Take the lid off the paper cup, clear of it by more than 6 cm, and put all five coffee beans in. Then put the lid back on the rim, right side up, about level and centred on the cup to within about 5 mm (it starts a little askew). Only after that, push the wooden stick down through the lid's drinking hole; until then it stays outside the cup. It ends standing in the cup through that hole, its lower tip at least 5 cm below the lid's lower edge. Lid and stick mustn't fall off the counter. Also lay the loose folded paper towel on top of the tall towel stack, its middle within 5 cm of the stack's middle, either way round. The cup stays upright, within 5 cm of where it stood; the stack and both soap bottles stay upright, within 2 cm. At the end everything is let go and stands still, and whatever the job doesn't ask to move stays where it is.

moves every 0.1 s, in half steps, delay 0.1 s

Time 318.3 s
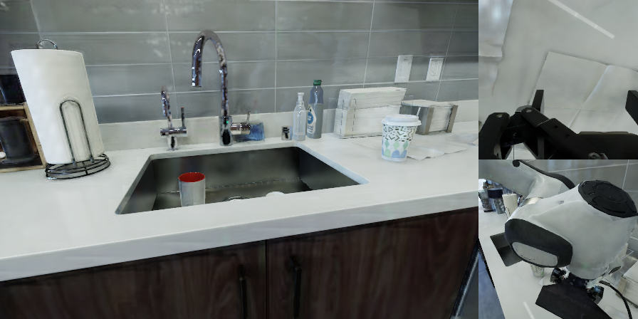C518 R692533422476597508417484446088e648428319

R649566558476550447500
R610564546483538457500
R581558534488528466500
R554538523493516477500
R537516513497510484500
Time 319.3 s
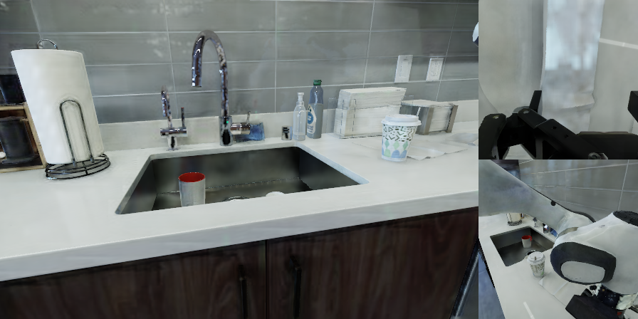C518 R709544429499600501406500466088e649438333

R508498503
R505502502
R503502501
hold
hold
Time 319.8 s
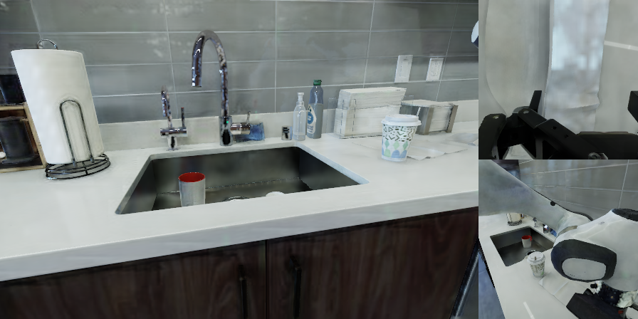C518 R710544429501600501406501466088e649438334

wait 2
R504520498500504500500
R507540496500508500500
R506564495501508502500
R502582495
R497578495
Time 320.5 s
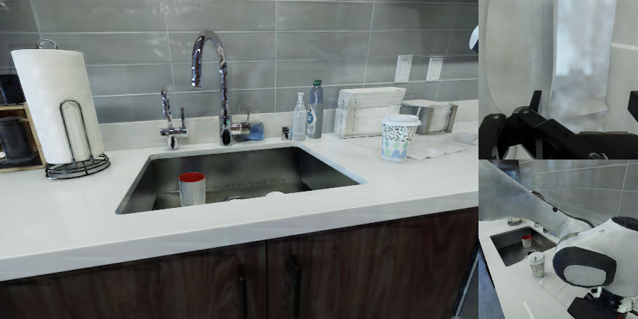C518 R711551429503600500405503468088e649440336

R492568497503502505500
R490544498504502507500
R488524499505502506500
R488506499506502508476
R487494500506502508476
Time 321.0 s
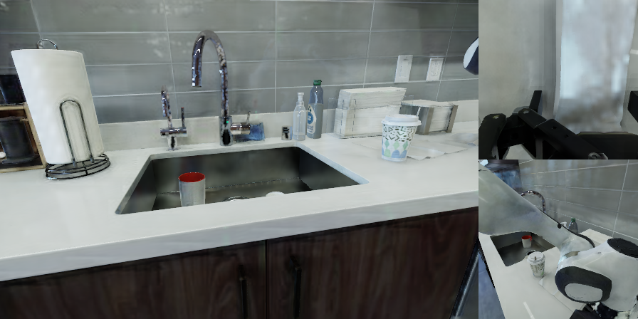C518 R712560429505600498405504469081e649443339

R486494498506502508478
R486494498506502508488
R487502495504502509495
R487512491503502510500
R485510492503502510500
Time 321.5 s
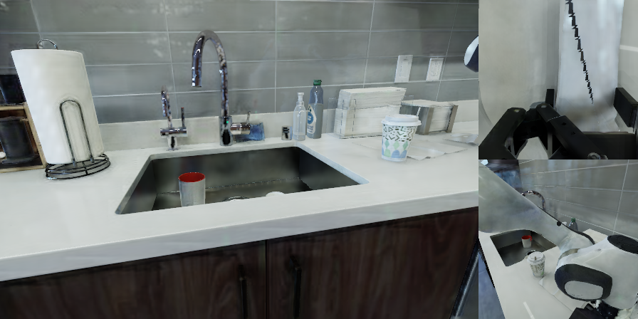C518 R712558430505600500405504469065e649443339

R487510491502500508500
R487510491501500506500
R487510491
R487510491
R487510491
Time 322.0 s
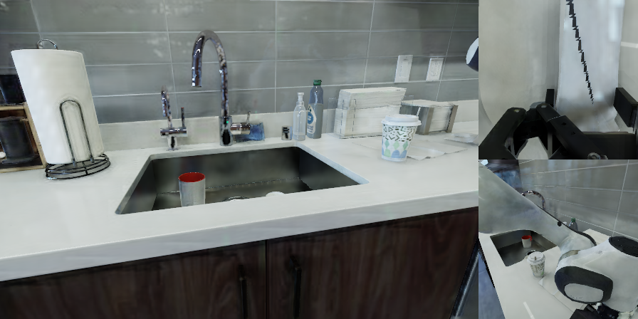C518 R712558430503600501405503470065e650442338

R487510491
R487510491
R487510491
R493472495
R499436498502498504500
R485386496513486498500
R471340492525476492500
R454324487530464485500
R437330482533458481500
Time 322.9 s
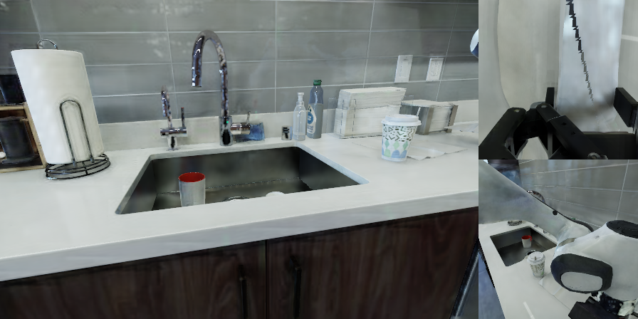C518 R710539433506599513408511462064e648435329

R422352492527452482500
R417372503521446483500
R410390535513440487500
R408400561509434487500
R412416579503434487500
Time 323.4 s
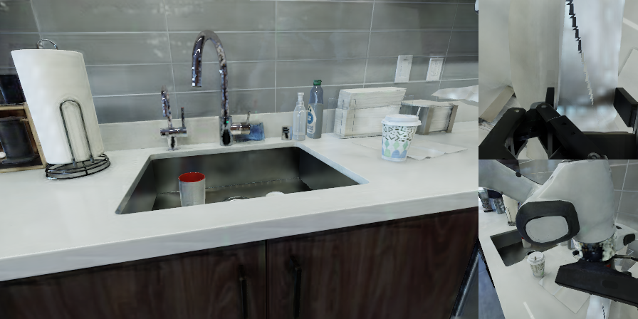C518 R693517440506596529427524436064e644426317

R418428587499438489500
R422440594497440490500
R426450603497442490500
R419458616498438487500
R411462627499434485500
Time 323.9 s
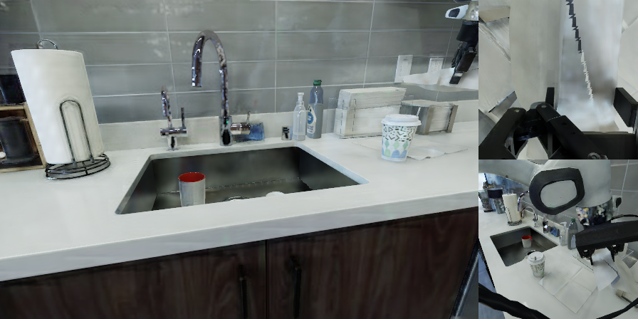C518 R678507454501595531453528416064e642428321

R414466625499434485500
R421470619499436485500
R436474601498444487500
R449478586497452490500
R459482571498460492500
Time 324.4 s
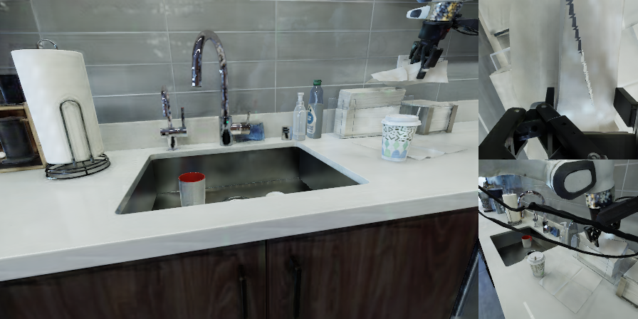C518 R661503472497595532489531406064e641437333

R462484563499464494500
R458486554497466495500
R451488546497468495500
R448494535498474496500
R446498527498480496500
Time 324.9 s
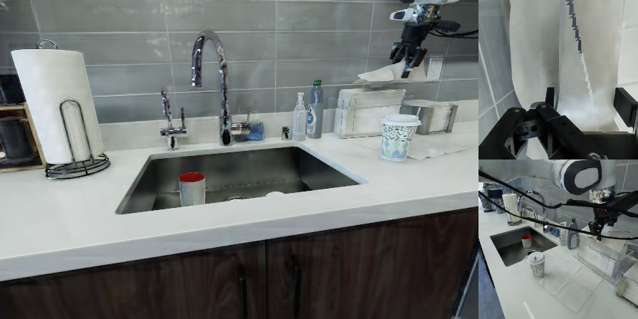C518 R652503480494595531508531405064e640444341

R463496516498486496500
R480494510498490496500
R493490504498494496500
R499490503498494496500
R501490502498496496500
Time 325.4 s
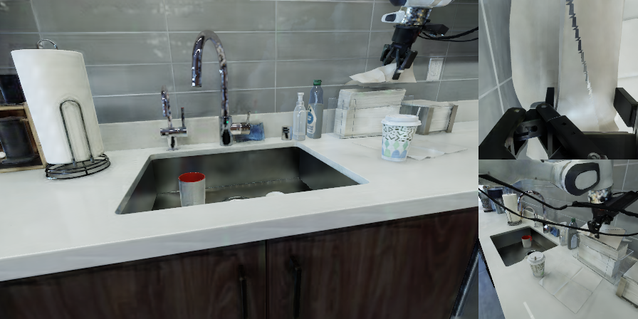C518 R647503482493595531511531406064e639446343

R500490500497496495500
R501492502498496496500
R501496502
hold
hold
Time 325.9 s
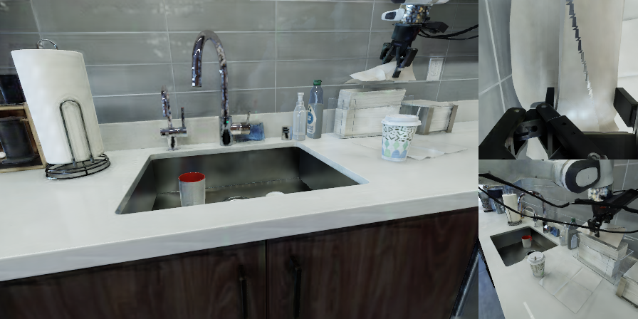C518 R647502482493595530514530406064e639447343

hold
hold
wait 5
R496518504497500499500
R489536510
R488546517495500498500
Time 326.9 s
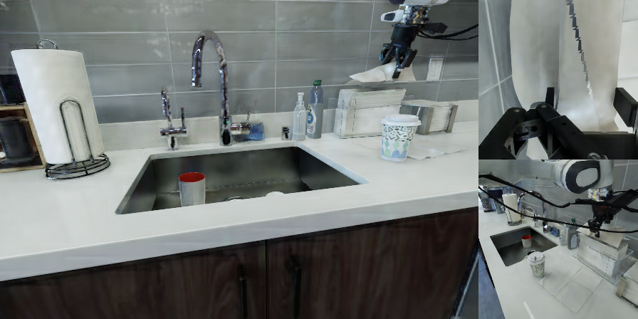C518 R646505482494596528514529405064e639449345

R491550522495502498500
R494538528
R494524529
R497510526
R498502523
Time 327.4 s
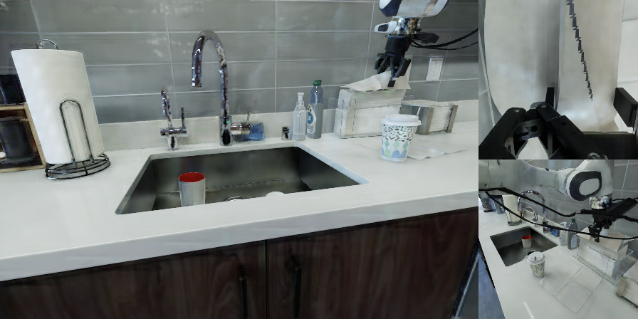C518 R645511485494596526516527405064e638454349

R500500522500504500509
R500500522501504502509
R502502521501506502515
R503506521501506502507
R503504516501506502506
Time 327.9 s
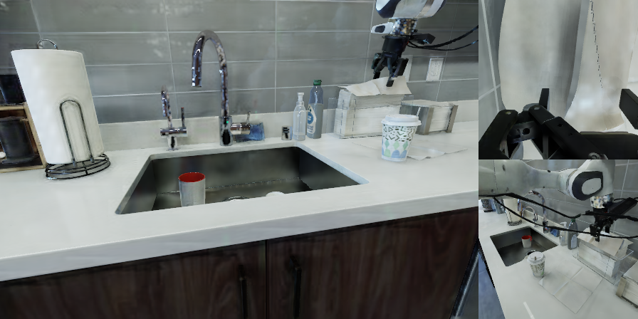C518 R644511487495597526517526405081e639458351

R504504512501506502500
R504502509501506502500
R505500506501506502500
R504500504501506502500
R504500504499506503500
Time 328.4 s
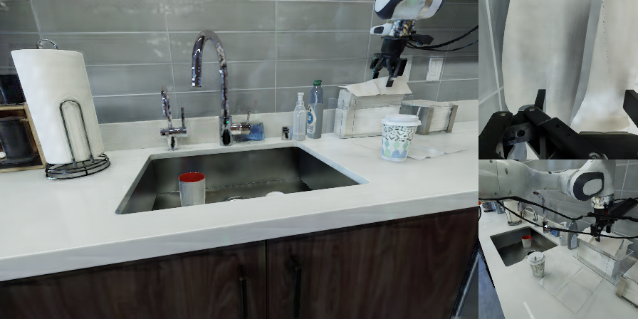C518 R644511488495596526516526405081e639460352

R504502503
R502502504
R499502503
hold
hold
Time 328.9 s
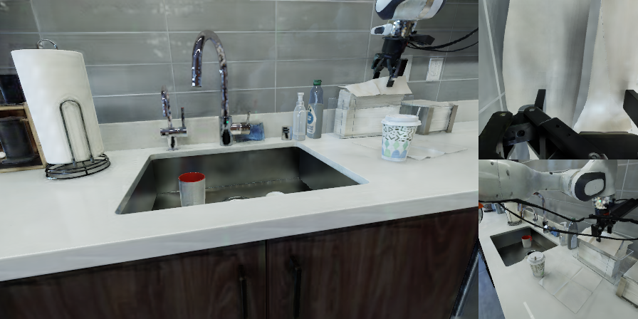C518 R645511489495596526514526405081e639461353

hold
hold
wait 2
R496470491505500502500
R489442483510500502500
R477428462513500503500
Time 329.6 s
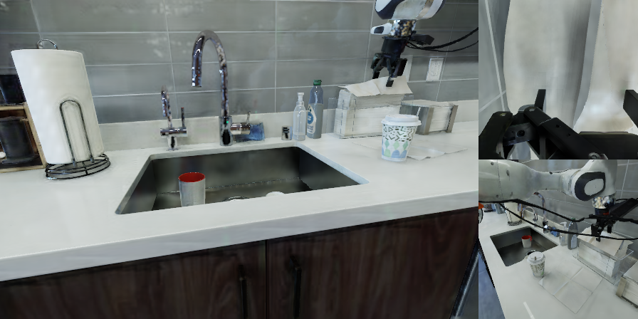C518 R644508489494596528514529405081e639457350

R467426438514500502500
R452446408513500503500
R443470381513500503500
R437488359511500504500
R436504340511500504500
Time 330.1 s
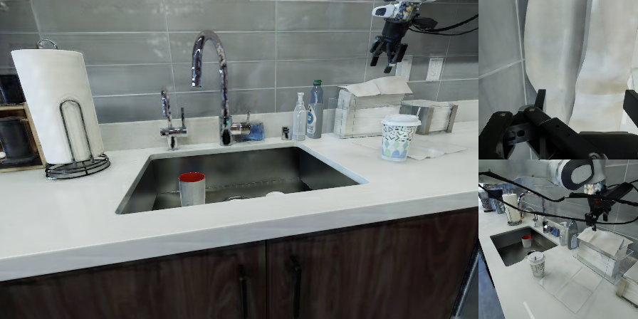C518 R635494482493592540514540410081e636441337

R448524341506500504500
R461534350504502503500
R482532386
R497520421
R506510448
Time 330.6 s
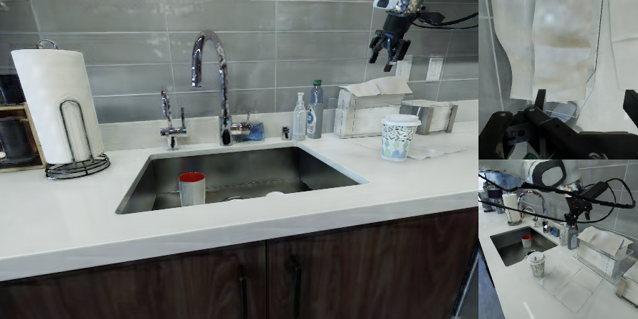C518 R628496466492591540514541410081e634428321

R509508464
R507506474
R506510477
R505516479
R504518485
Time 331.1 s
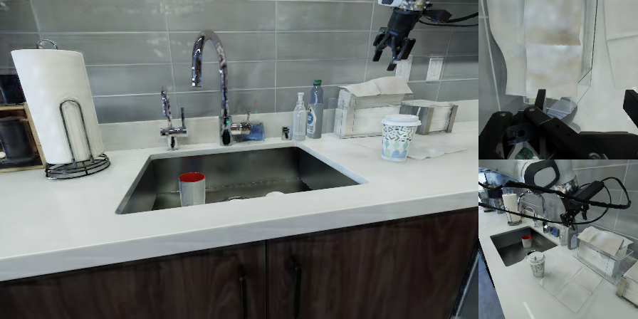C518 R628495462492590543513544411081e635426316

R503514492
R502508499
R500502504
R500500504
R500498504
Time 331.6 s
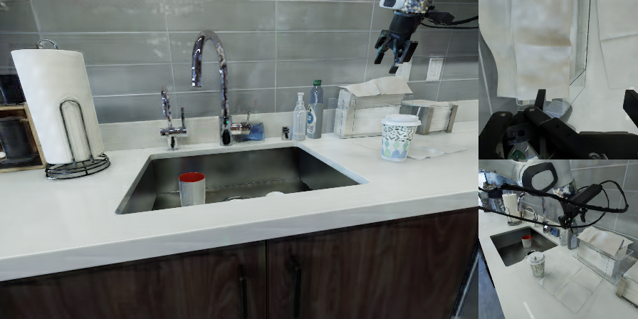C518 R629497461492590542513543411081e635425315

R500498504
R500498504
R500498504
R500498504
R500498504
R500498504
R500500504
R500500504
R500502504
R500502504
R499504503
R499504503
R501504502
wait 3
